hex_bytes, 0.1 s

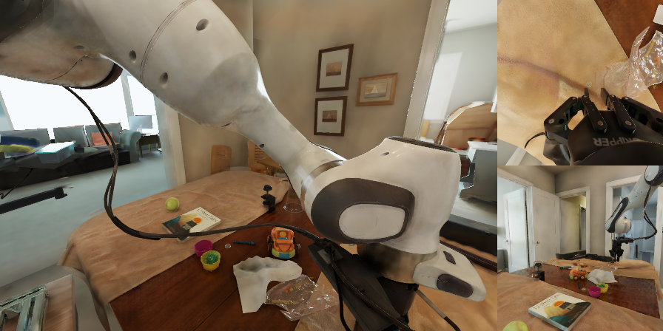R 202 391 239, -2 100 0, -23 0 97, 33. Camera 476, 0 29 96, 100 1 0

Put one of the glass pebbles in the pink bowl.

7FC7FC826800800800A09
